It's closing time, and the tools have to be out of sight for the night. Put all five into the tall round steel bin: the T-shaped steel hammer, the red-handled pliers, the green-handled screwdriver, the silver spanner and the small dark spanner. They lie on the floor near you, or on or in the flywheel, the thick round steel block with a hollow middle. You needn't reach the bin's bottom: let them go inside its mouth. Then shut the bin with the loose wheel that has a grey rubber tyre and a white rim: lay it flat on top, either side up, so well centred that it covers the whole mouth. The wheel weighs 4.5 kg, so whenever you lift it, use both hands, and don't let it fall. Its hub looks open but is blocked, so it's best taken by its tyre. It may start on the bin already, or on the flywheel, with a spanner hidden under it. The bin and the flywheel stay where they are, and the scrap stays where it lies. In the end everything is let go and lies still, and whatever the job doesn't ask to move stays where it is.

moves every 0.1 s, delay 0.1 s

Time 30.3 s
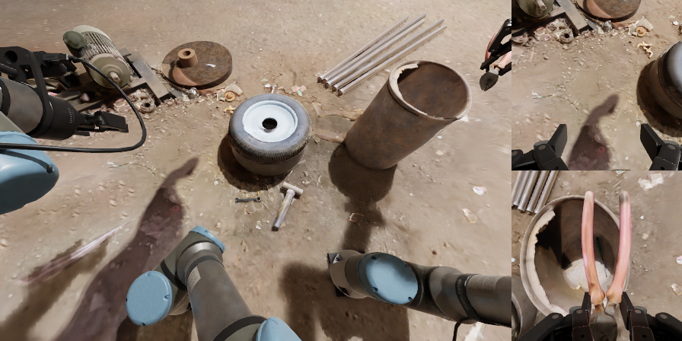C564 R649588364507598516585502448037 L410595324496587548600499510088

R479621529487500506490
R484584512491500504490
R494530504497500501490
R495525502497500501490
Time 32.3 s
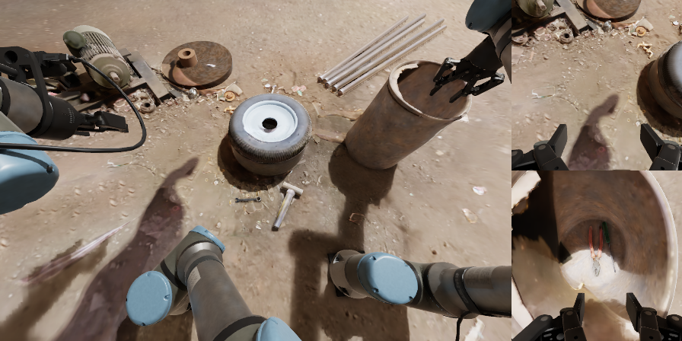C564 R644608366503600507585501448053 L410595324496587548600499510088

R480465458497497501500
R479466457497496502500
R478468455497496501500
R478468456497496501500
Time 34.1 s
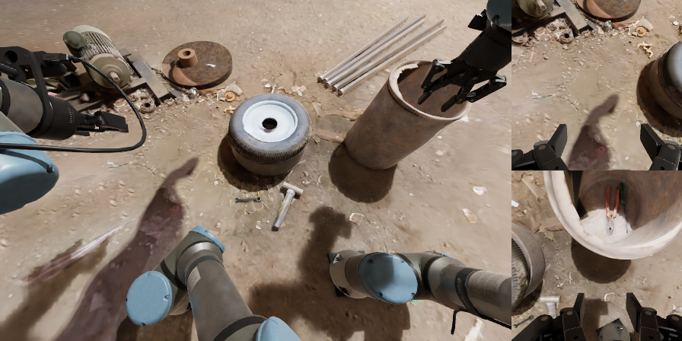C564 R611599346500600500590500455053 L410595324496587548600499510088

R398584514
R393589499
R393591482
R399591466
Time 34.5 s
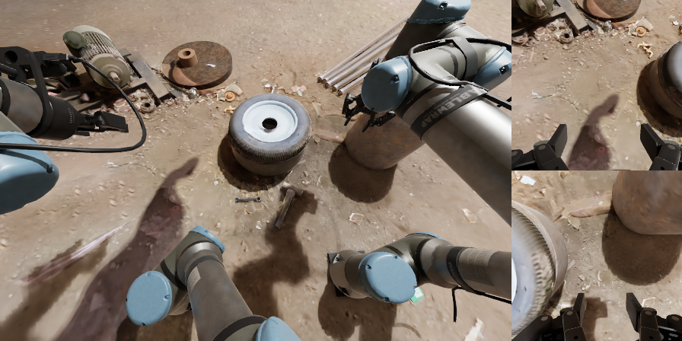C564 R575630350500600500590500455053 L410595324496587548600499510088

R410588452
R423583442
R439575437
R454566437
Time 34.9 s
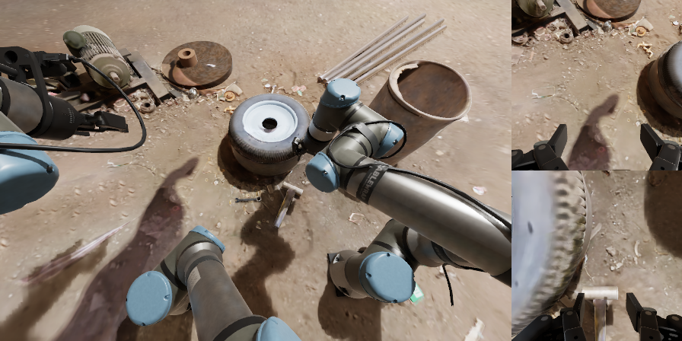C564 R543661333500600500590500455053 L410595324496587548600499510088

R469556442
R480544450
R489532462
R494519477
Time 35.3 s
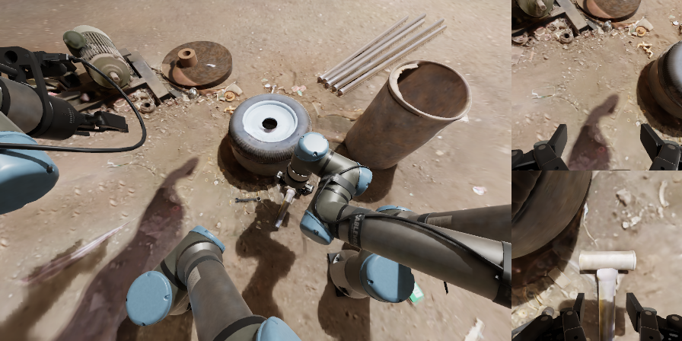C564 R532681313500600500590500455053 L410595324496587548600499510088

R498508490
R500502498
hold
hold
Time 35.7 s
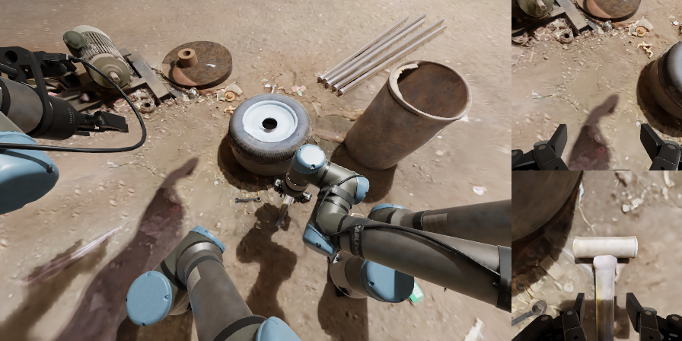C564 R531684309500600500590500455053 L410595324496587548600499510088

hold
R500508500
R500524501
R501539501
R503536500
R502520500
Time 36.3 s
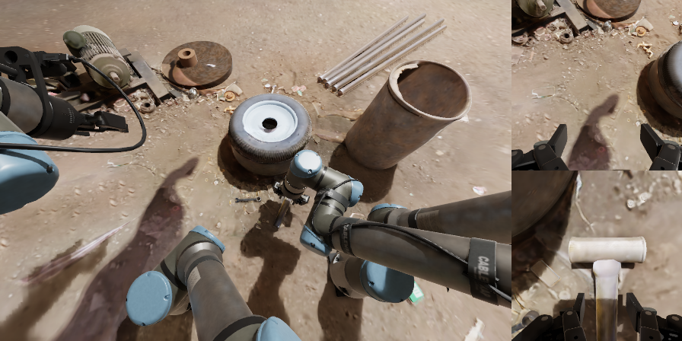C564 R531692309500600500590500455053 L410595324496587548600499510088

R501506500
hold
hold
hold
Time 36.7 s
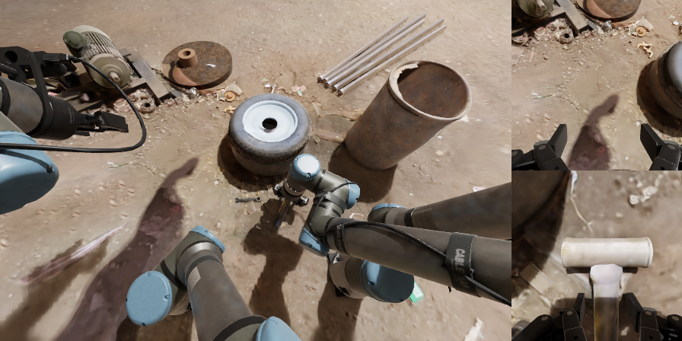C564 R531696309500600500590500455053 L410595324496587548600499510088

hold
R500500500500500500460
R500500500500500500460
R500500500500500500460
R500500500500500500465
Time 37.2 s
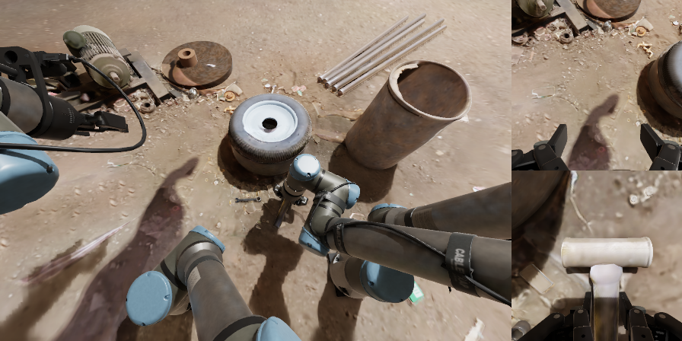C564 R531696309500600500590500455031 L410595324496587548600499510088

R500500500500500500472
R500500500500500500472
R500500500500500500472
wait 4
R501488501
R502476501
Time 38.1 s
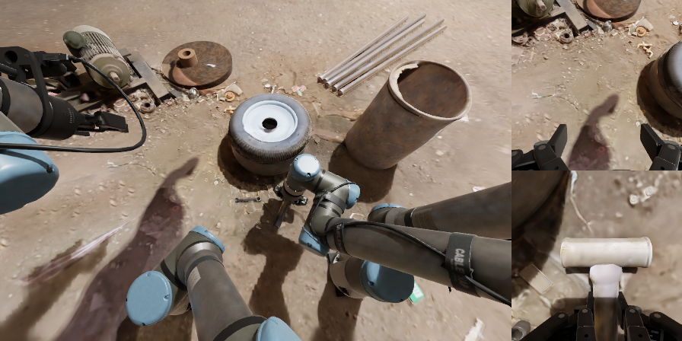C564 R532696309500600500590500455028 L410595324496587548600499510088

R509456508502500500490
R517447513504501500490
R528442522507502499490
R533446524508503498490
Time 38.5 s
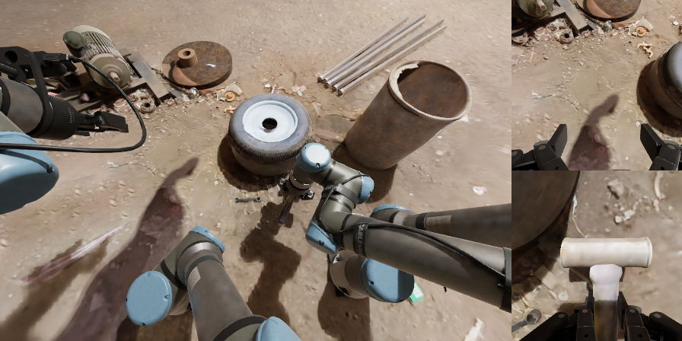C564 R536681312501600503589500455028 L410595324496587548600499510088

R537449527509503498490
R537449526508503498490
R537449526508503499490
R536449526508503498490
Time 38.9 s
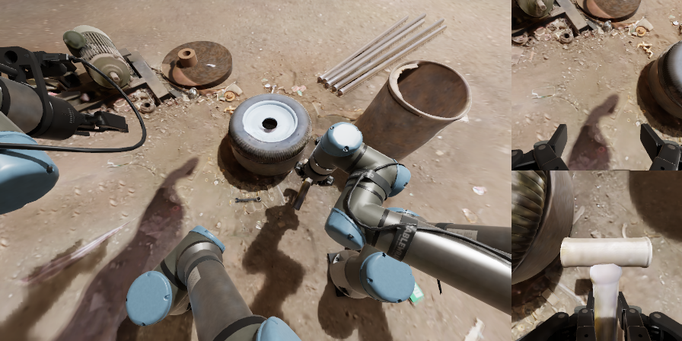C564 R549663321504599512588502452028 L410595324496587548600499510088

R537450526509503499490
R537449526508503498490
R538448526508503498490
R537448526508503498490
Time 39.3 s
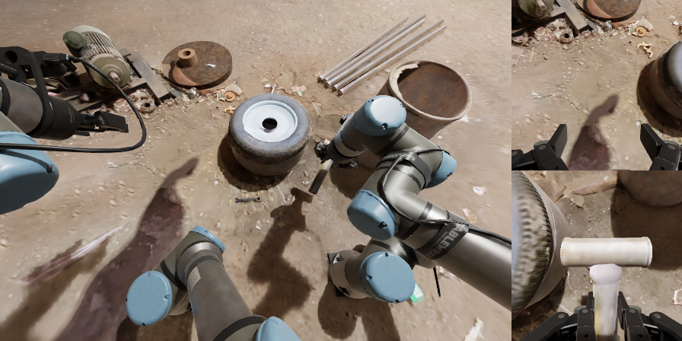C564 R563645330507597522586505449028 L410595324496587548600499510088

R537449526509503498490
R537449526509504498490
R537449526508504498490
R538449526508503498490
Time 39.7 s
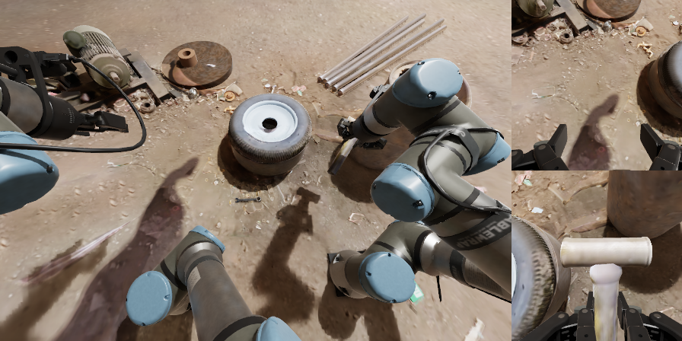C564 R576627340511594531584508446028 L410595324496587548600499510088

R539450527508503498490
R539451527508503498490
R540451528508503498490
R540452528509503498490
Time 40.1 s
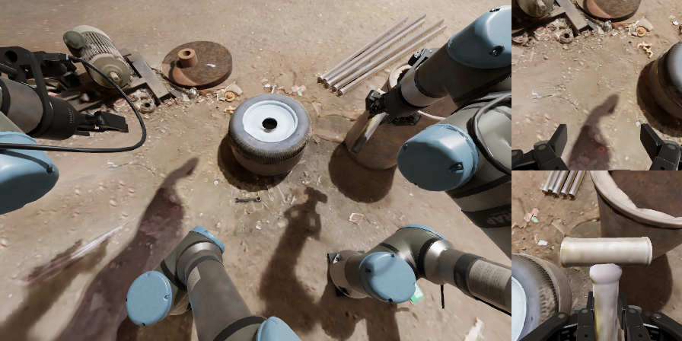C564 R590610349515591540582511443028 L410595324496587548600499510088

R542454529509503498490
R543455529509503498490
R544458530508503498490
R544459530508503498490
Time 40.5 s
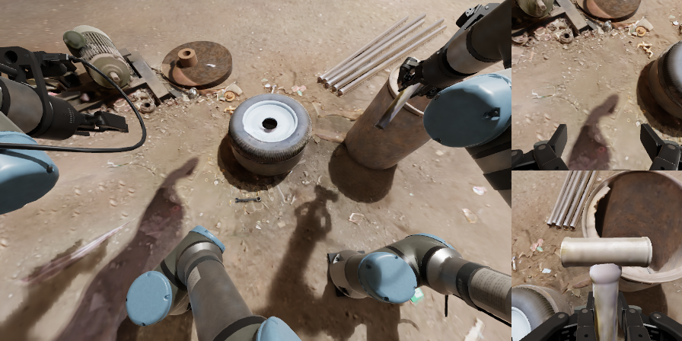C564 R605594359519586548580515442028 L410595324496587548600499510088

R546460532508503498490
R547460532509503498490
R547461532509503498490
R546462531509503498490
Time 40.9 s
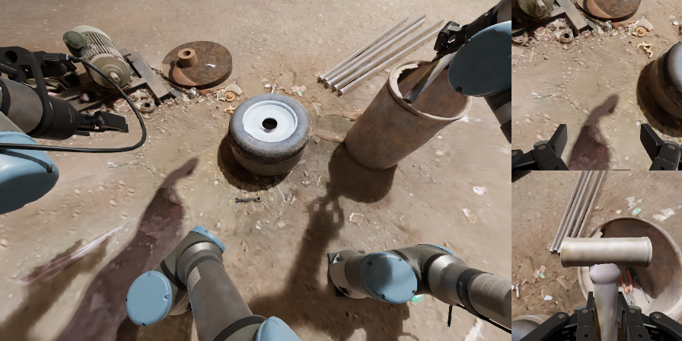C564 R622580371523580555578518440028 L410595324496587548600499510088

R546461532508503498490
R547461532508503498490
R530474521505502499490
R513488509503501499490
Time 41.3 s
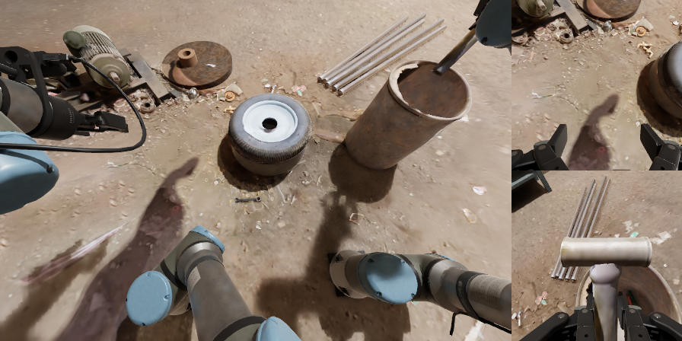C564 R638568382528574562576522439028 L410595324496587548600499510088

R499498500
R499498500
R500497499
R499497499
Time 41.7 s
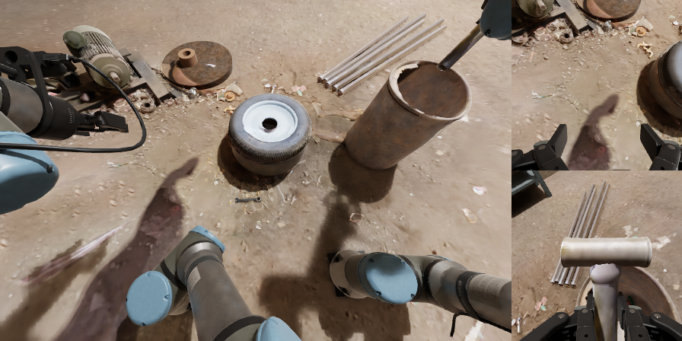C564 R640567383528573562576522439028 L410595324496587548600499510088

R500497499
hold
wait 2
R501514505499500501490
R505554515496500502490
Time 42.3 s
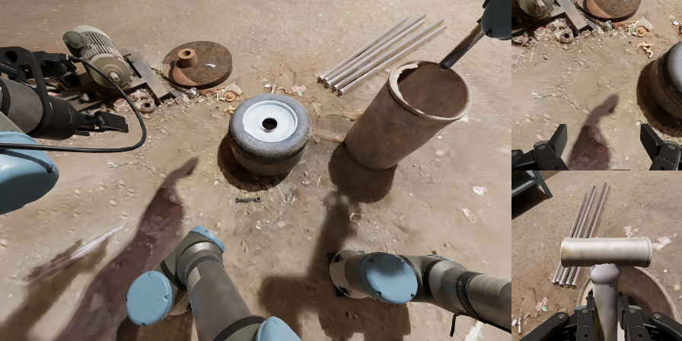C564 R640566383528573563576523439028 L410595324496587548600499510088

R510608524491500503490
R514649520488500504490
R510605510492500503490
R509602498492500504490
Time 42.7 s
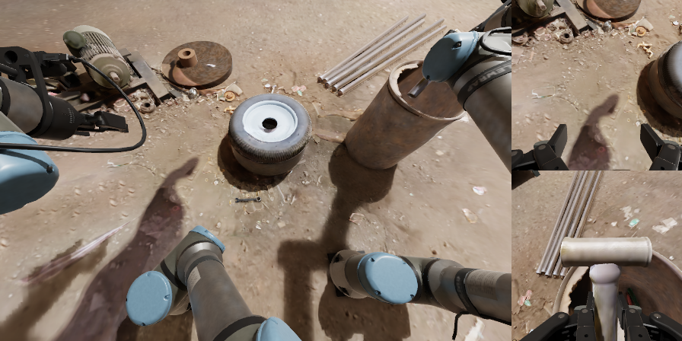C564 R643602389525579555575520437028 L410595324496587548600499510088

R507591492493500504490
R508600487491500504490
R503546493497500502490
R501513498
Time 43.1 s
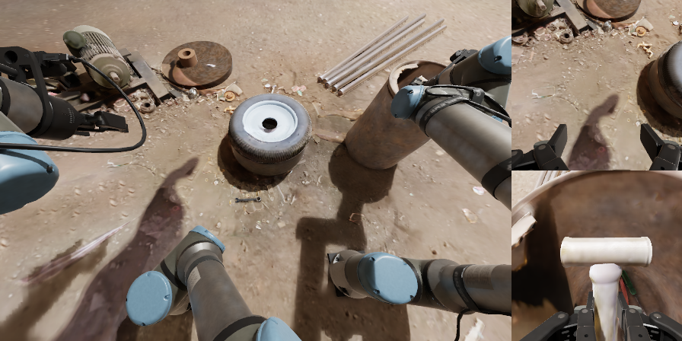C564 R646633387522585549574518436028 L410595324496587548600499510088

hold
hold
hold
hold
R500501499499500500515
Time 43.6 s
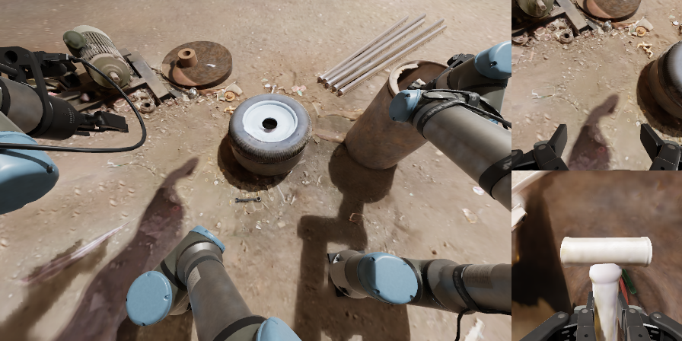C564 R646635387521585549574518436028 L410595324496587548600499510088

R500500500499500500515
R500499500500500500515
R500499500500500500508
R499491499501500499500
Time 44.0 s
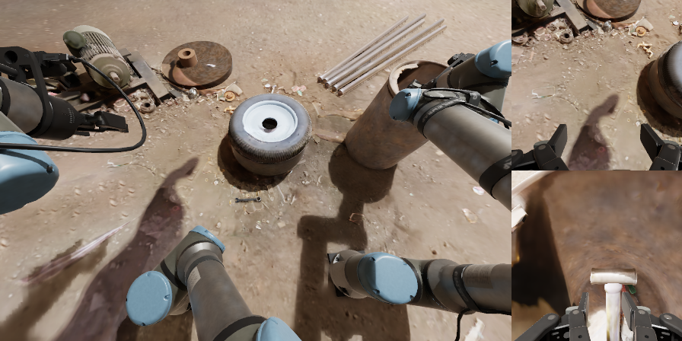C564 R646634387522585548574518436043 L410595324496587548600499510088

R498481498
R496461498503500499500
R495450497504500499500
R492442496505500498500
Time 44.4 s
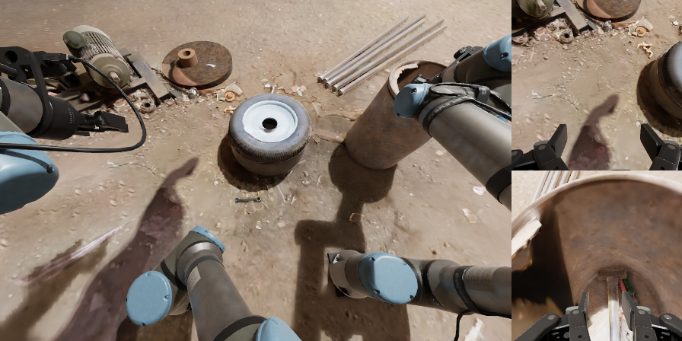C564 R645626386522584550575518436043 L410595324496587548600499510088

R490443494504500498500
R480449490500504501500
R473454486496509505500
R463462482492513508500
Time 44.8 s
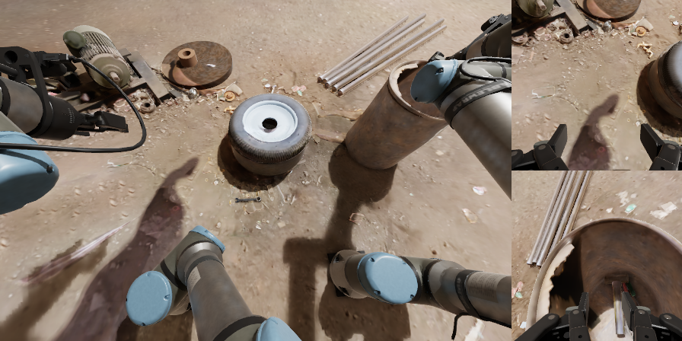C564 R640607383524582552573520435043 L410595324496587548600499510088

R459465480491514509500
R456468478491514509500
R456468478491514509500
R472480486495509506500
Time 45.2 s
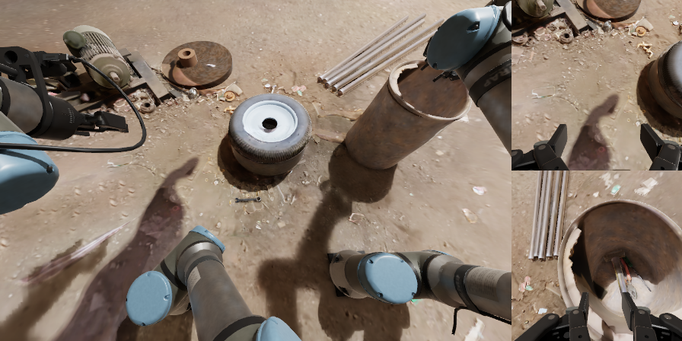C564 R626595376523589539558519421043 L410595324496587548600499510088

R487491494498504502500
hold
hold
hold
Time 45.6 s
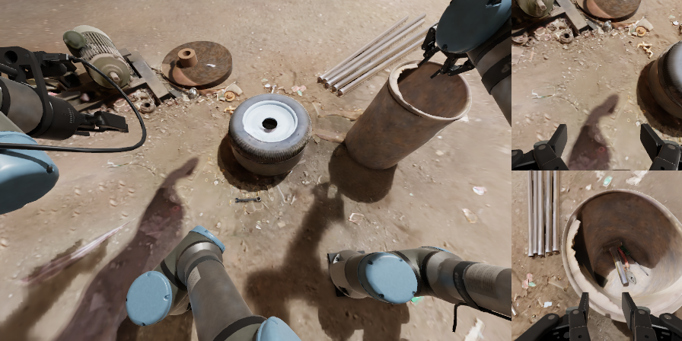C564 R621591374522591535553519417043 L410595324496587548600499510088

hold
R497501499
R489505500499500502500
R477510502499501503500
R463516503499501505500
R450523502499502505500
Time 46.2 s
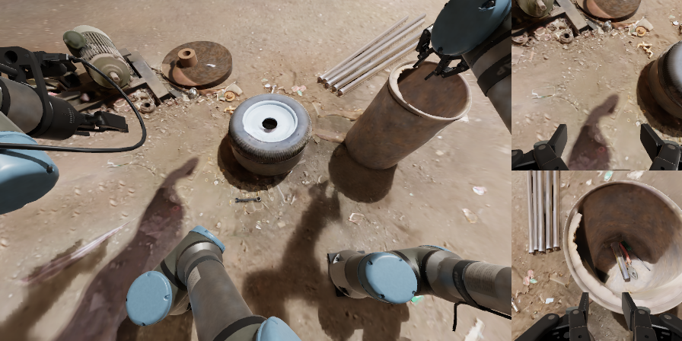C564 R616593374520592534552520417043 L410595324496587548600499510088

R440527500499503506500
R431531496498504507500
R425534492498504508500
R419537485497504508500
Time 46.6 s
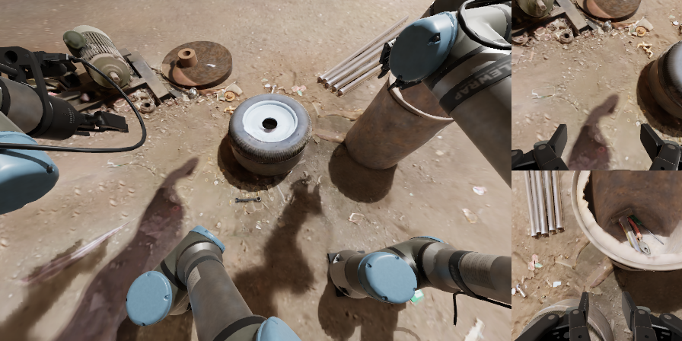C564 R594603374514594531547522415043 L410595324496587548600499510088

R415540478496504508500
R414542471495505507500
R414543463495505507500
R417544456495506506500
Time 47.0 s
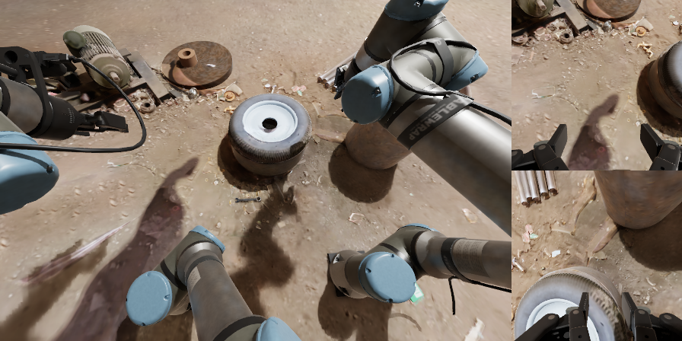C564 R564618365506596526540521411043 L410595324496587548600499510088

R421544449494506505500
R427544443494507504500
R434543439494506503500
R442543436494506503500
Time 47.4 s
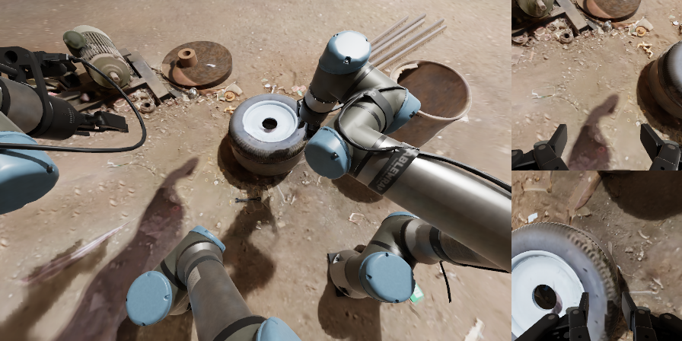C564 R536634347502598519532517407043 L410595324496587548600499510088

R451541436494506501500
R459539436494507501500
R467535438495506500500
R474533441496506499500
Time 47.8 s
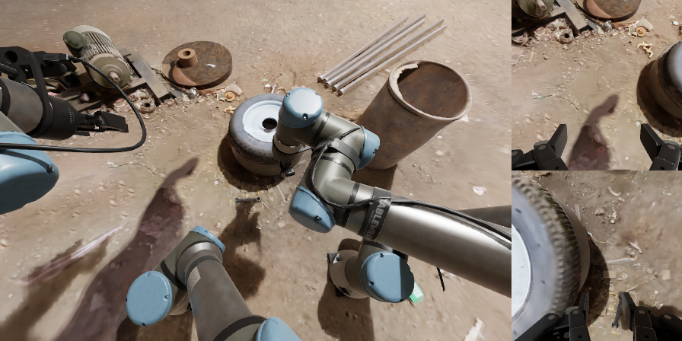C564 R519648324502599511524511403043 L410595324496587548600499510088

R480529446497505498500
R486526453497505498500
R490521460498504499500
R494517468498503499500
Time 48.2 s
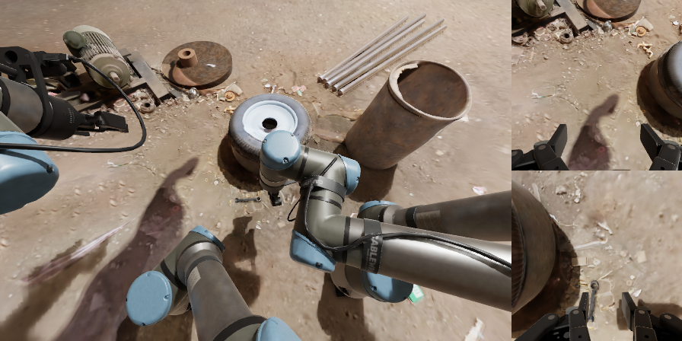C564 R512659305504600507518506402043 L410595324496587548600499510088

R496513476
R498508486499501500500
R499503494
hold
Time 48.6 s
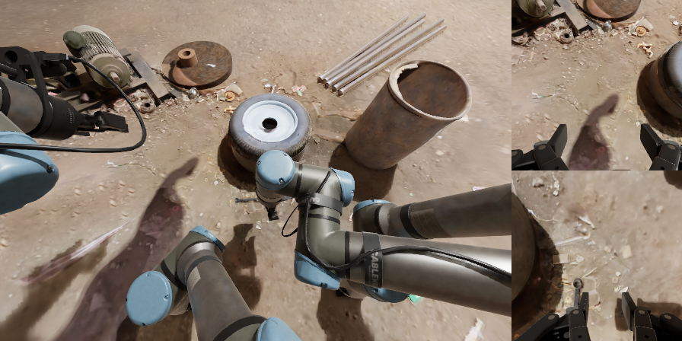C564 R510663297505600505515505401043 L410595324496587548600499510088

hold
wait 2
R493505503500501500500
R476517513499503501500
R456534526497505502500
